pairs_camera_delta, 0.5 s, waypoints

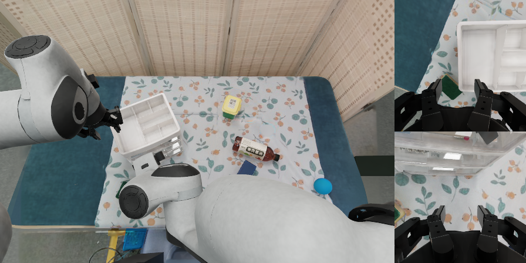R -98 149 752, 10 2 100, 89 -45 -8, 50. L -272 1 637, 0 43 90, 91 -37 17, 50. Camera 872, -1 -43 -90

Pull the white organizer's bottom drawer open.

R: position x=-19 y=+6 z=+56 rotation rx=+9.1 ry=-13.4 rz=+0.3 grip=+1 | L: position x=+2 y=-5 z=+8 rotation rx=-0.5 ry=+0.1 rz=-2.3 grip=-1
